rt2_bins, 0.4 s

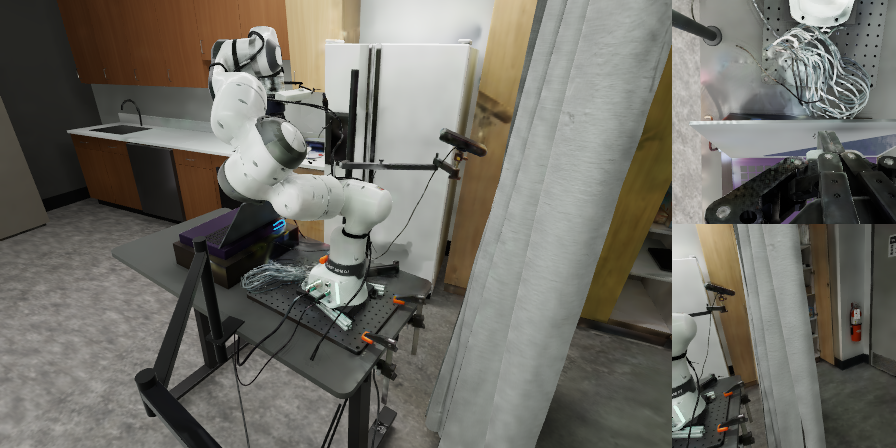R 39 301 468, 2 -9 -100, -100 -6 -1, 0. Camera -782 -490 727, 74 51 -43, 57 -82 0

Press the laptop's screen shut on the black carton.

0 138 115 80 144 130 130 255
